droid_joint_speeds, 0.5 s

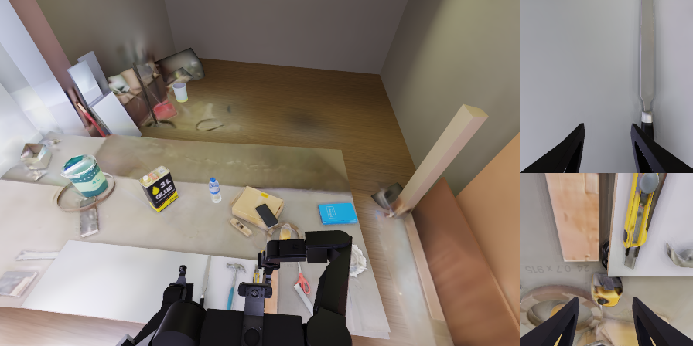R joints -75 18 101 -106 21 74 8, 365 -36 127, 19 9 -98, -4 100 8, 50. L joints -29 -44 -5 133 33 34 -68, 224 326 117, 42 3 -91, 6 -100 -1, 44. Camera -127 -17 1281, 69 4 -72, 7 -100 2

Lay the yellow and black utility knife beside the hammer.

[0.00, 0.00, 0.00, 0.00, -0.01, 0.00, 0.00, 0.48, 0.00, 0.00, 0.00, 0.00, 0.00, 0.00, 0.00, 0.55]
